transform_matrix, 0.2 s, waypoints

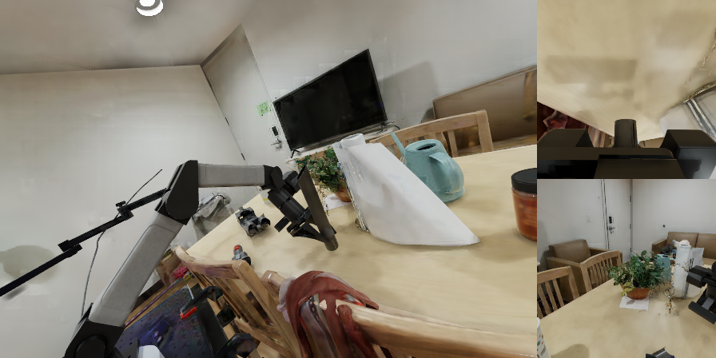R 514 -87 81, 12 -54 -83, 99 2 13, 31. Camera 215 -459 394, 47 86 -22, 76 -52 -40
matrix: 0.054 0.992 0.118 0.514 0.841 0.018 -0.540 -0.087 -0.538 0.128 -0.833 0.081; gripper: 0.031

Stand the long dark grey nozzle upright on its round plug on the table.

matrix: -0.011 0.998 0.057 0.505 0.787 0.044 -0.616 -0.110 -0.617 0.038 -0.786 0.079; gripper: 0.000
